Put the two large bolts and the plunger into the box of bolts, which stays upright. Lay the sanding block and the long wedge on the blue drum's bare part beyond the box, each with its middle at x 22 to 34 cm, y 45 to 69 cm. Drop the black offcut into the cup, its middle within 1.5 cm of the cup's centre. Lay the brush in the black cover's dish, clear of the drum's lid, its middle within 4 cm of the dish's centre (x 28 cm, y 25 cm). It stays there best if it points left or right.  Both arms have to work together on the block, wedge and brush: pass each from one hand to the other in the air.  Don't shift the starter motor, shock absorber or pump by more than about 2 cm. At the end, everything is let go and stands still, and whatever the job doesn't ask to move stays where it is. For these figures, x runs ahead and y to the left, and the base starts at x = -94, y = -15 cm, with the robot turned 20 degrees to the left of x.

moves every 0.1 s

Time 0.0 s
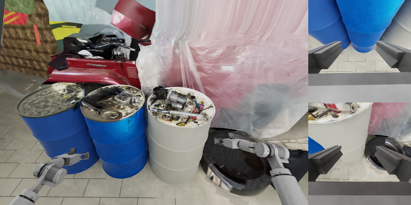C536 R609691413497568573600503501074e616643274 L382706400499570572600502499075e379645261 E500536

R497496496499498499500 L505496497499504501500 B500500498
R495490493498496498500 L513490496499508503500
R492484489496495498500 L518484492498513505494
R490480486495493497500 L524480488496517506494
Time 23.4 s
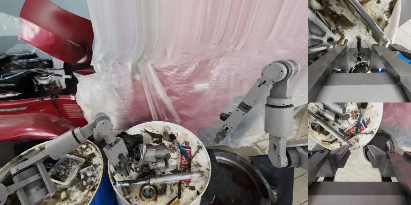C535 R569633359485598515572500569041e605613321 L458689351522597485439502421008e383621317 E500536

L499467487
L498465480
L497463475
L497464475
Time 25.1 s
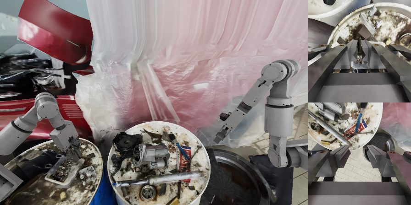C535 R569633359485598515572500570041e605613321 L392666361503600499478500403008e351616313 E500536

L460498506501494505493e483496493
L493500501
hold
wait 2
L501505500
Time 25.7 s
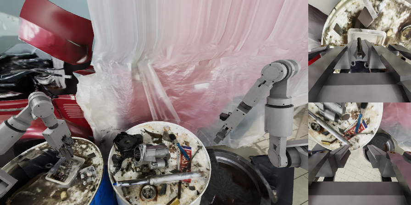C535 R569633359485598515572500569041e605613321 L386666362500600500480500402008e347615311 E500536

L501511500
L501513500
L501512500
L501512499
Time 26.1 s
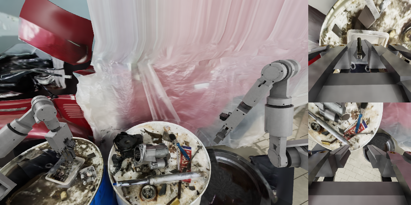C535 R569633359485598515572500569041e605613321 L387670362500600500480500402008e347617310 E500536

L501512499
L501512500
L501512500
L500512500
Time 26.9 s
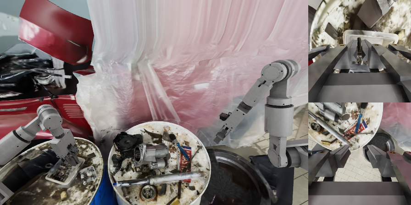C535 R569633359485598515572500569041e605613321 L388681362500600500480500402008e347620305 E500536

L500512500
L500512500
L500512500
L500512500
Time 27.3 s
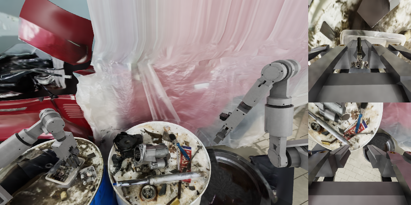C535 R569633359485598515572500569041e605613321 L388686362500600500480500402008e347621304 E500536

L500512500
L500507500501500500519
L500502500501500500519
L500500500500500500517
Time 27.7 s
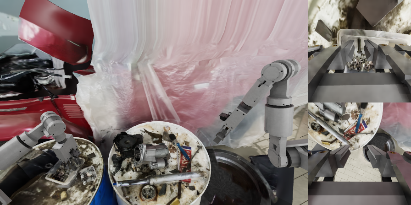C535 R569633359485598515572500569041e605613321 L388689362500600500480500402024e347622303 E500536

hold
hold
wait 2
L500489500
L500478500
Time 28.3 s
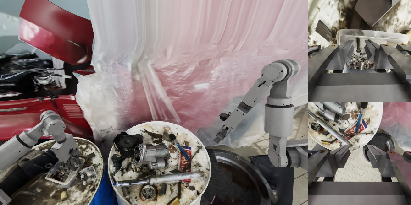C535 R569633359485598515572500569041e605613321 L387687361500600500480500402026e347621303 E500536

L503472501500500499500
L506469501500500498500
L520469501501500493505
L534471501502500488505
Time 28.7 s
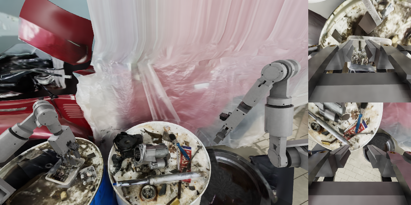C535 R569633359485598515572500569041e605613321 L393673362507600501480502402028e348619307 E500536

L538473500502500487507
L538474500502500487505
L529480500502500490505
L521486500501500493500
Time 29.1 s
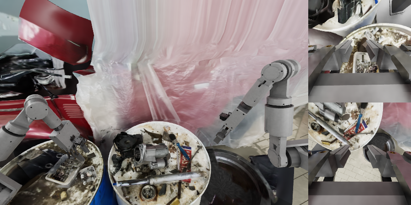C535 R569633359485598515572500569041e605613321 L407664361524597503482508402033e351620308 E500536

L511493500500500497500
L503499500
hold
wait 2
L514506501500500498500e507504499
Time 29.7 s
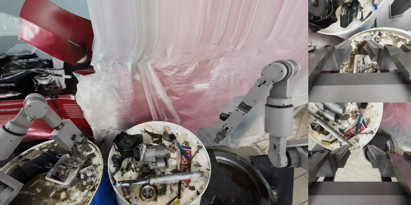C535 R569633359485598515572500569041e605613321 L410663361526596503482508402034e354622308 E500536

L548521503500500495500e524513497
L585535502500499491500e544522494
L604538497500500489500e554524490
L597531491500501490500e551520489
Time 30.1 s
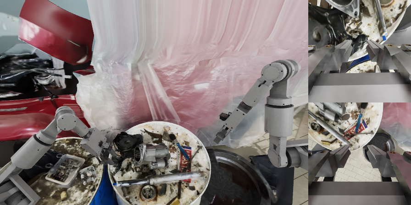C535 R569633359485598515572500569041e605613321 L441674361537593504483511402034e368628306 E500536

L565518491501501494500e534512491
L526507496e514505496
L504502499
hold
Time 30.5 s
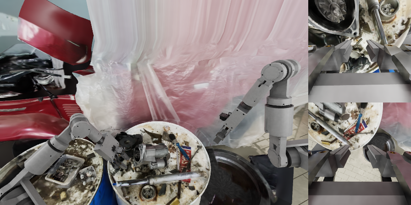C535 R569633359485598515572500569041e605613321 L458679358542591504483512402034e377631303 E500536

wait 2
L504510501e502502497
L512527500e507506492
L513530499e508506491
L507515499e504503496
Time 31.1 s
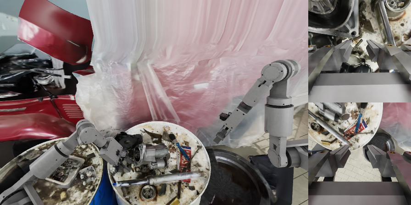C535 R569633359485598515572500569041e605613321 L461688359542591504484511402034e379633301 E500536

L501503500
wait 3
L501501500
L501502500
L501503500
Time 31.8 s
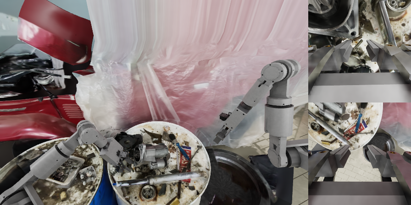C535 R569633359485598515572500569041e605613321 L462688359542590504484512402034e379633301 E500536

L502503500
L501502500
L501503500
L501503500
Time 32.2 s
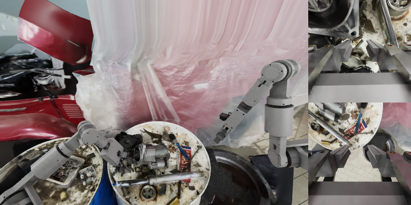C535 R569633359485598515572500569041e605613321 L462689359542590504484512402034e379633301 E500536

L501503500
L502503500
L502503500
L501503500
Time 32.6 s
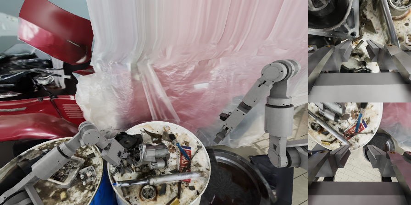C535 R569633359485598515572500569041e605613321 L463690359542590504484512402034e380633300 E500536

L501502501
L501502500
L501503500
L501504500
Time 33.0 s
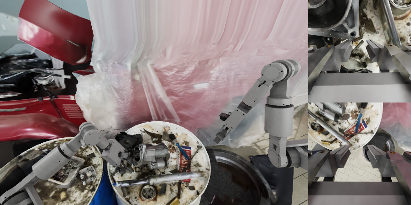C535 R569633359485598515572500569041e605613321 L463691359542590504484512402034e380633300 E500536

L501502500
L501502500
L502503501499499500500
L502503501
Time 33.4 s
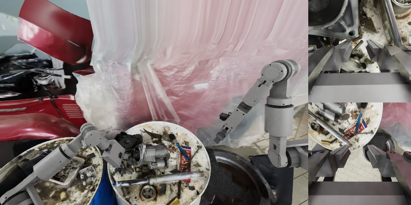C535 R569633359485598515572500569041e605613321 L463692359542591503484511402034e381634300 E500536

L502503500
L501503500
L501503500
L501503500
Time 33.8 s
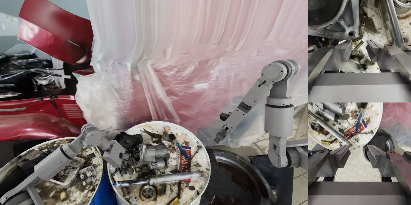C535 R569633359485598515572500569041e605613321 L464693359542591503485511402034e381634300 E500536

L501503500
L501502500
L501502500
L501503501
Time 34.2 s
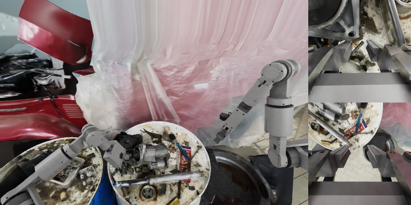C535 R569633359485598515572500569041e605613321 L464694359542591503485511402034e381634300 E500536

L501502500
L501502500
L500503500
L500503500
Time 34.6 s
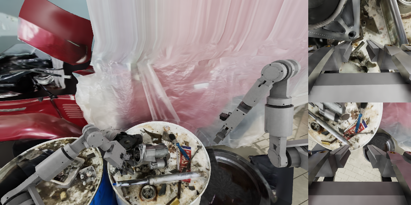C535 R569633359485598515572500569041e605613321 L465695359542590503485511402034e382634300 E500536

L501503500
L500500500
L500500500
hold
L500500500
L500499500
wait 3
L498501499499500500493
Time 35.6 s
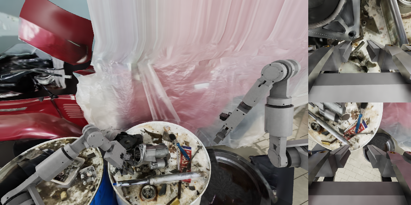C535 R569633359485598515572500569041e605613321 L465695359543590503485511402034e382634300 E500536

L498502499497501500493
L498502500497502501489
L498500501498502501493
L497500500498501501489
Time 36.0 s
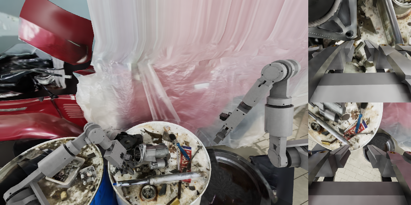C535 R569633359485598515572500569041e605613321 L465695358542591498482506402023e382632302 E500536

L496500502498501500492
L496501502497502500490
L496501502498502501493
L497500502499501501486
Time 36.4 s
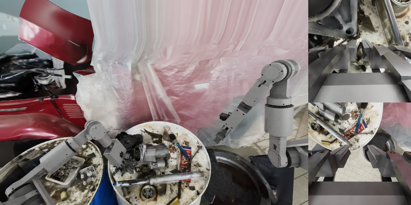C535 R569633359485598515572500569041e605613321 L464695358541591494480502402011e383631305 E500536

L498501501500500501489
L499501501500500500491
L500500500500500500491
L500500500500500500491
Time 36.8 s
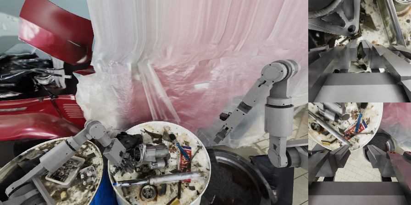C535 R569633359485598515572500569041e605613321 L463695359541591494480502402010e383631305 E500536

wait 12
L497497496
L494494492
L493493491
L494491491501501500491
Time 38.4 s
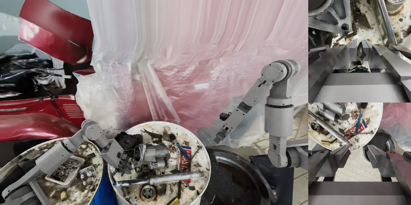C535 R569633359485598515572500569041e605613321 L460693356541591494479503402010e380631304 E500536

L495481493
L496472495
L489464489
L481459481
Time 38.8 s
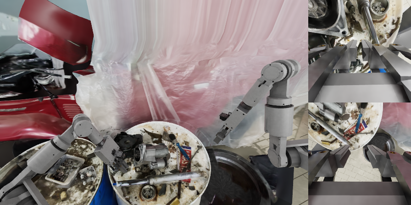C535 R569633359485598515572500569041e605613321 L456679351540591494479503402010e377631304 E500536

L479459480
L479460480
L484469485
L489477489
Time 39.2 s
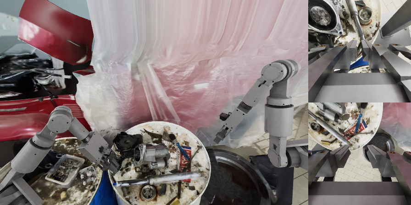C535 R569633359485598515572500569041e605613321 L448665343540591494479503402010e373630305 E500536

L495488494
L499498499
hold
hold
L463508512502499508491e485495503
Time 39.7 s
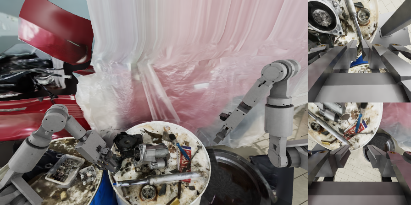C535 R569633359485598515572500569041e605613321 L444663344538592495479503402010e370628306 E500536

L379517531504499524491e450482506
L319510536504499535491e426469505
L389500519502498521491e455480502
L436494507500497512491e474487499
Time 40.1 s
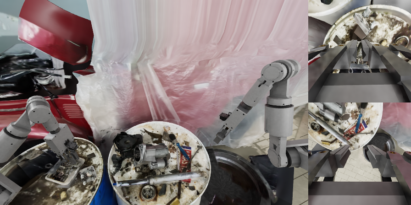C535 R569633359485598515572500569041e605613321 L393666356504600500480501402010e351621308 E500536

L462497502500499507491e485492500
L488499501
hold
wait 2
L500505500
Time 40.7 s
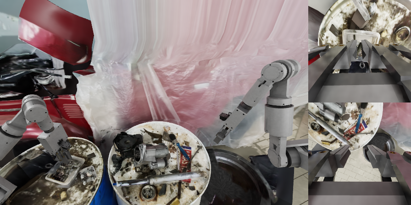C535 R569633359485598515572500569041e605613321 L386665356500600500481500402010e348619308 E500536

L500510500
L500512500
L500512500
L500512500
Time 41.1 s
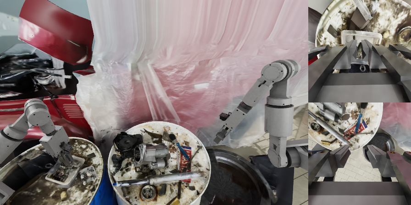C535 R569633359485598515572500569041e605613321 L386670356501600500481501402010e347620305 E500536

L500512500
L500512500
L501512500
L500512500
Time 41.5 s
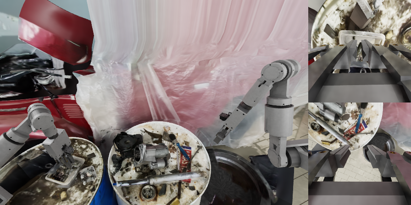C535 R569633359485598515572500569041e605613321 L386675356501600500481501402010e347622303 E500536

L500512500
L500512500
L500512500
L500512500
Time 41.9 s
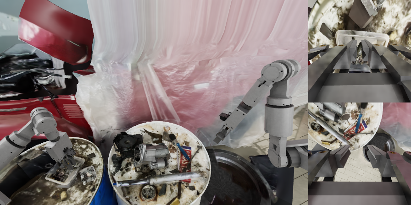C535 R569633359485598515572500569041e605613321 L387680357501600500481501402010e346623301 E500536

L500512500
L499512500
L500512500
L500512500
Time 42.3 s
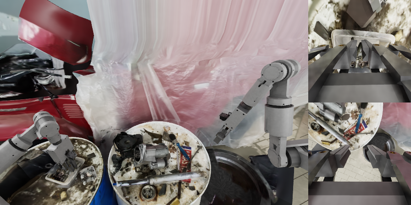C535 R569633359485598515572500569041e605613321 L386685357501600500481501402010e346624299 E500536

L500512500
L500507500500501501517
L500502500500501501517
L500500500500500500515
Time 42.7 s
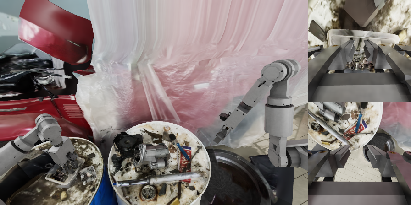C535 R569633359485598515572500569041e605613321 L386688356500600500480500402023e346625298 E500536

hold
hold
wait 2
L500490500
L500479500
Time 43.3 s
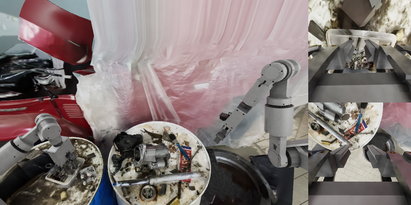C535 R569633359485598515572500569041e605613321 L386686356499600500480499402025e347624299 E500536

L502474501
L503472501
L515473500500500500519
L527474499500500500519
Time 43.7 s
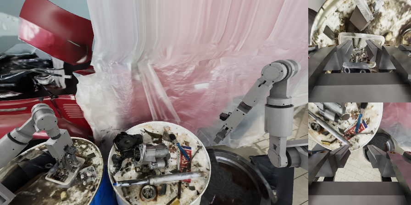C535 R569633359485598515572500569041e605613321 L390674356499600500481500402036e350622305 E500536

L525481499500500500521
L519487500500501500511
L510494500500501500507
L503498500
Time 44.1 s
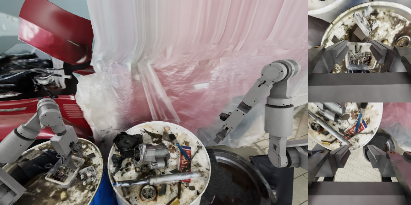C535 R569633359485598515572500569041e605613321 L397669355500600500480500402051e356622309 E500536

hold
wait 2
L514503496500505500500e509503501
L549509486500519501500e534510503
L586511474502534503500e561515504
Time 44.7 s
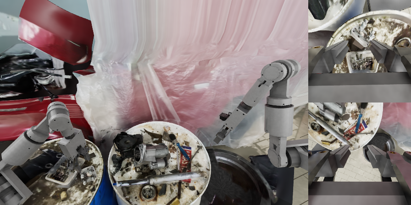C535 R569633359485598515572500569041e605613321 L411672350498600500460499408051e365624310 E500536

L604505465505541503500e575514502
L596497464506538501500e570509498
L563494475504525500500e547504496
L525497490502509500500e519501498
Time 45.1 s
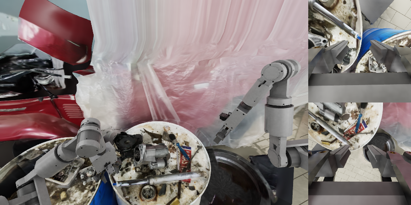C535 R569633359485598515572500569041e605613321 L443671337499600508424504435051e389628309 E500536

L505499498
L500500500
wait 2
L511503503501505500500e506498502
L541511508503516501500e520493507
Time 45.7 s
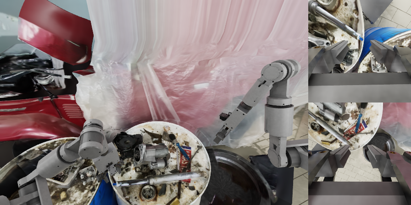C535 R569633359485598515572500569041e605613321 L449672338499600510419505442051e393626309 E500536

L572519514507528502500e537486512
L587522519510536504500e547481512
L585521521513537505500e549478510
L570515521513531505500e540480507
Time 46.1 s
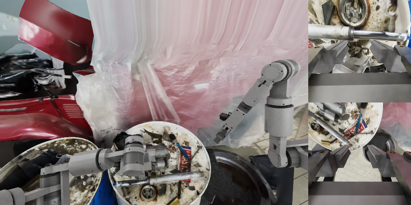C535 R569633359485598515572500569041e605613321 L483681345502597525400504491051e410620313 E500536

L543508514509519504500e527486504
L516502506504507502500e510495501
L503500501
hold
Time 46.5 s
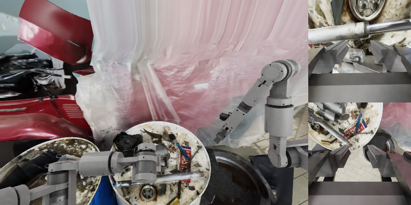C535 R569633359485598515572500569041e605613321 L491683347503595531400502503051e416616314 E500536

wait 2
L500504503e498501500
L499511507e496502500
L499512508e496502500
L499506504e497501500
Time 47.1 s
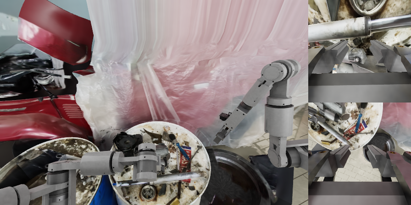C535 R569633359485598515572500569041e605613321 L491685350503595531400502503051e416616314 E500536

hold
hold
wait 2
L500506502
L501511503
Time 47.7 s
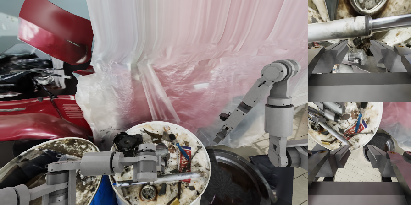C535 R569633359485598515572500569041e605613321 L491687351503595531400502503051e415616314 E500536

L501512503
L500512503e496497506
L500512503e495495507
L500511504
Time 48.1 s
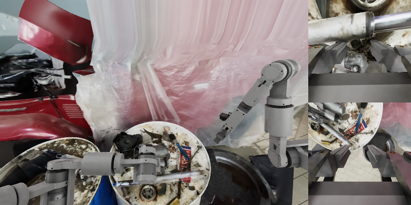C535 R569633359485598515572500569041e605613321 L491692353503595532400502503051e414616315 E500536

L501508502
L501506501499500499500
L500505502e496496506
L500505501e498495506
